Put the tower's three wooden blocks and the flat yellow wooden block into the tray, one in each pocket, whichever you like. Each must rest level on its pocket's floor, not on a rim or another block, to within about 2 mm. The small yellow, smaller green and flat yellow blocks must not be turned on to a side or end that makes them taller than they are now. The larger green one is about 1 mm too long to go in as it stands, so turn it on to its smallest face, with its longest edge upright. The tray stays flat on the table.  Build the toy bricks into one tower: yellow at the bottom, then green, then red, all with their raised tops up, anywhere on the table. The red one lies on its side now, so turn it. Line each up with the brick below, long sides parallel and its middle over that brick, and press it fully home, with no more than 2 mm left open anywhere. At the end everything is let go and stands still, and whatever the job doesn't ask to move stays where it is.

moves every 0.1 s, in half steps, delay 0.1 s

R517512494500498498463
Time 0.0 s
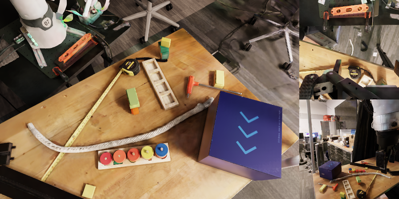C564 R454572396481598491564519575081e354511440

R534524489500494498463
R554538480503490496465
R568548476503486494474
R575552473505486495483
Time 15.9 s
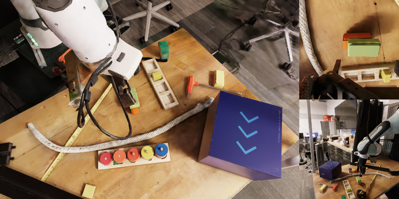C564 R483630320521598506473500596081e402503390

R504522503503498492500
R506518503503498492500
R506516503501498494500
R505512505501498494500
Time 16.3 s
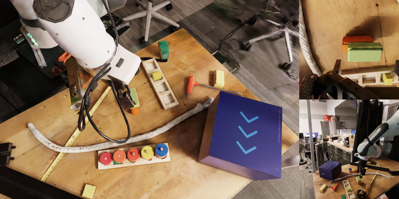C564 R483635320523597506473500596081e404504388

R505510505501498494500
R507508507503498494500
R507506507503498494500
R507506507503498494500
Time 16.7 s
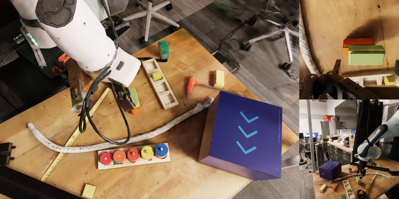C564 R483637320523597506474500596081e405505387

R507502507501498494500
R509500507501498494500
R509498507501498494500
R507496507503498494500
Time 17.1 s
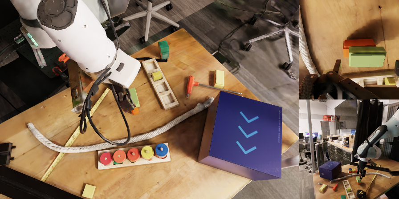C564 R483638320523597506474500596081e405505386

R507496507503498494500
R507496507503498494500
R505496507
R501498504
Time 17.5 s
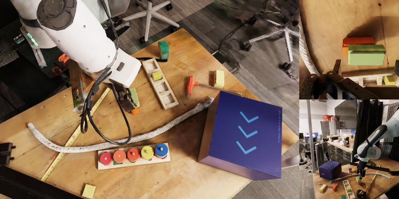C564 R484637321524597507473500596081e405505386

hold
hold
hold
hold
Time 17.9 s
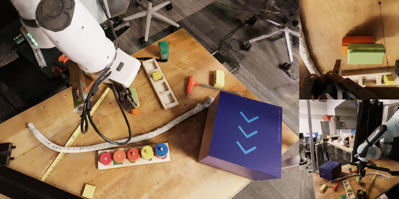C564 R484637321525597507473500596081e405505386

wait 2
R500504502
R500508502
R502518502
R504526501
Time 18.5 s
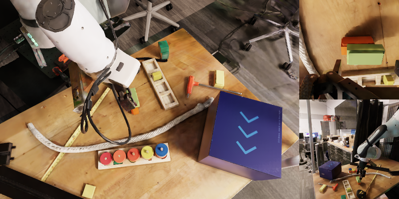C564 R484638321525597507473500596081e405505386

R506530499
R507534497
R507530495
R507526495
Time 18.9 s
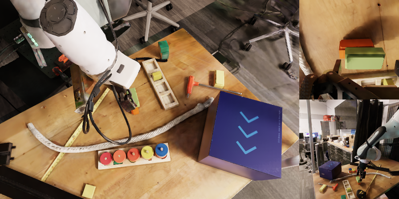C564 R483641322525597508473500596081e406506385

R507520495
R509516495
R509512495
R509508495
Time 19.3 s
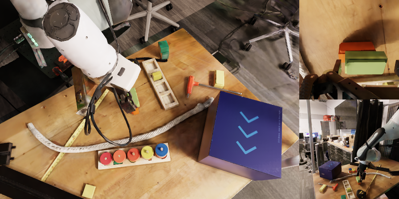C564 R484643322525597508473499596081e407507384

R507506495
R507506495
R507506495498500500460
R507504495500500500460
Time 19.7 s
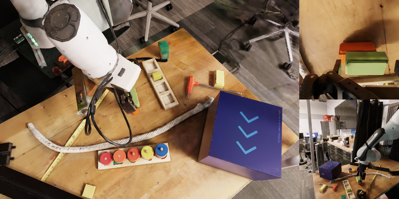C564 R484644322525597507473500596081e407507383

R507502497500500500460
R507500497500500500460
R504500499500500500460
R504500501500500500460
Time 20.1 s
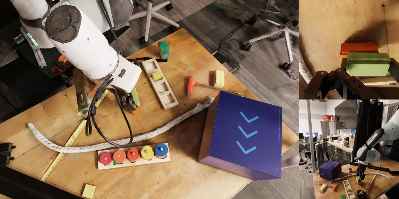C564 R484644321525597507473500596064e407507383

R502500500500500500460
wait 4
R500478500
R502456500
R521438507500504500490
R536424517502508502490
